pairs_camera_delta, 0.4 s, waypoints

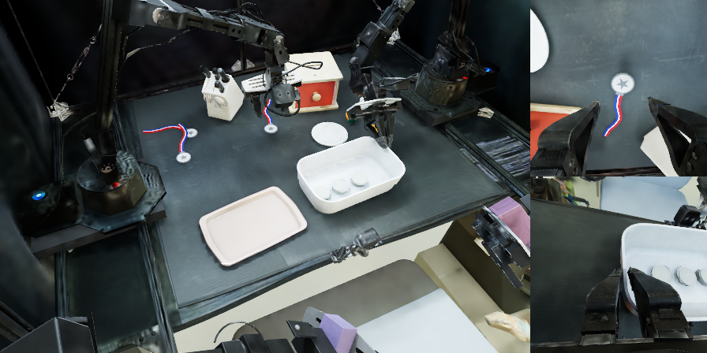R 298 -79 902, 28 94 -18, -88 17 -44, 5. L 18 -178 1003, 1 67 74, -95 24 -20, 59. Camera 680, 0 -68 -73

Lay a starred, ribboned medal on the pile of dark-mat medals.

R: position x=+0 y=+0 z=+0 grip=-4 | L: position x=-2 y=+18 z=+24 rotation rx=-0.6 ry=+0.1 rz=+0.7 grip=+1
